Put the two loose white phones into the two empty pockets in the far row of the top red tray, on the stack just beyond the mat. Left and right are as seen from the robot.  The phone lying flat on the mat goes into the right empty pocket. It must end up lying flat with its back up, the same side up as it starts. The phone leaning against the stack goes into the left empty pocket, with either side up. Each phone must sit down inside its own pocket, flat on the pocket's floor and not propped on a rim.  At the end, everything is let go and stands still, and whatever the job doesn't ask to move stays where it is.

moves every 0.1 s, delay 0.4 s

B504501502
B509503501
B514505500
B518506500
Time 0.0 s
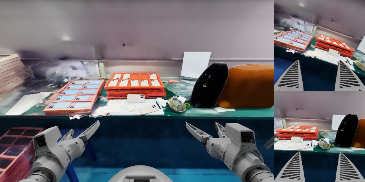C533 R576598338501535594600497500119e554559175 L443601337499536593595470512119e461560174 E500533

B520507500
B520507500
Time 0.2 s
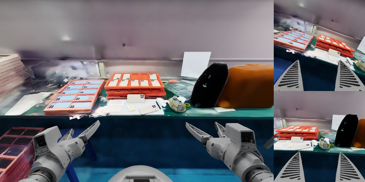C533 R576598338501535594600497500119e554559175 L443601337499536593595470512119e461560174 E500533

B520508500
B520508500
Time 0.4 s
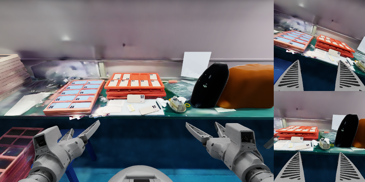C533 R575598338501535594600497500119e554560175 L443601337499536593594470512119e461560174 E500533

B520508500
B520508500
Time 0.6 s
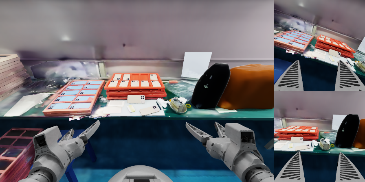C533 R570602337502535594600497499119e546563174 L437605338500536593595470511119e453564174 E500533

B521508500
B521508500
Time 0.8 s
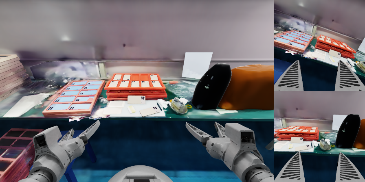C533 R573602338501535594600497500119e551564175 L441605336499536593594470512119e459565173 E500533

B521507500
B521507500
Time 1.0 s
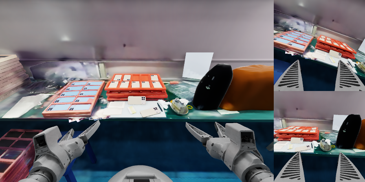C533 R571603335503535594600497498119e547564172 L439606336501536593595470511119e454565172 E500533

B520507500
B520508500
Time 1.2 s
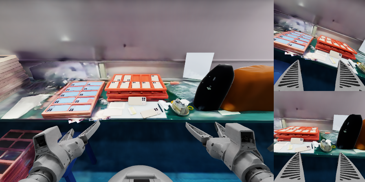C533 R576604338503535594600497498119e551565175 L443606339501536593595470511119e458566176 E500533

B520508500
B520508500
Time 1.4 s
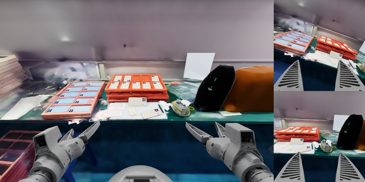C533 R572600337502535594600497499119e548562174 L439603337500536593595470511119e455563174 E500533

B520508500
B520508500
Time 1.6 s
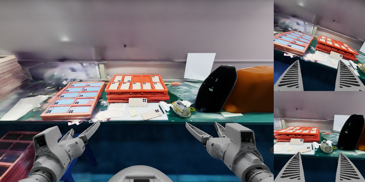C533 R574598338502535594600497499119e550560175 L441601338500536593595470512119e458560175 E500533

B520508500
B520508500
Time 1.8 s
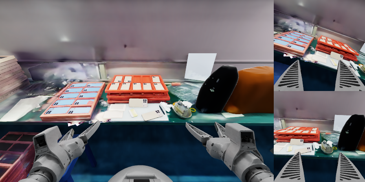C532 R572597334502535594600497499119e549559171 L440600333500536593595470512119e456559170 E500533

B521508500
B521507500
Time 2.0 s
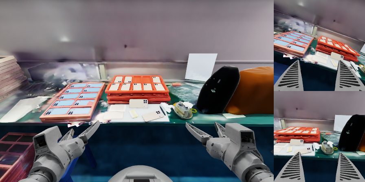C533 R574603338501535594600497500119e553564175 L442606337499536593594470512119e460565174 E500533

B521507500
B521507500
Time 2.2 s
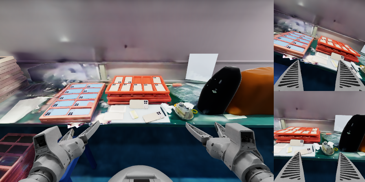C533 R571603340502535594600497499119e548565177 L439606340500536593595470512119e455565177 E500533

B520508500
B520508500
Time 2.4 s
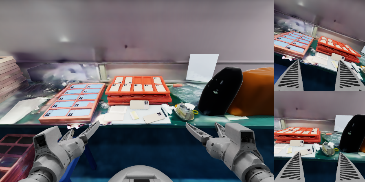C533 R571603340502535594600497499119e548565177 L439606340500536593595470512119e455565177 E500533

B520508500
B520508500
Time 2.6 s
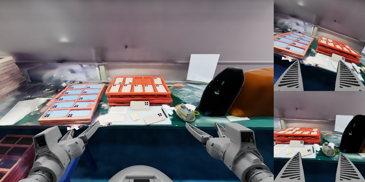C533 R572601338502535594600497499119e549562175 L440604337500536593595470512119e456563174 E500533

B520508500
B520508500
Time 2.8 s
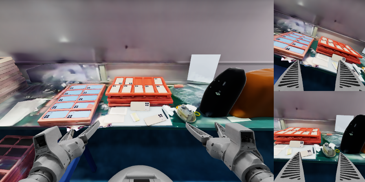C534 R573598334502535594600497499119e550560172 L441601334500536593595470511119e457560171 E500533

B520508500
B520508500
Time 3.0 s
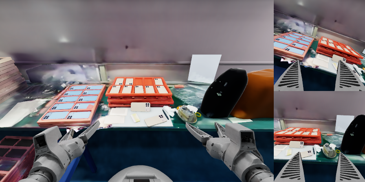C533 R573602339503535594600497498119e549564177 L441605340501536593595470511119e456565177 E500533

B521507500
B521507500
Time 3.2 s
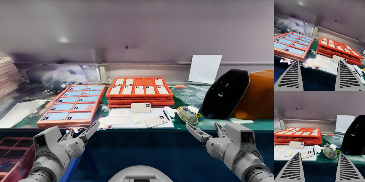C533 R573602338503535594600497498119e549563176 L440605339500536593595470511119e456564175 E500533

B521507500
B520508500
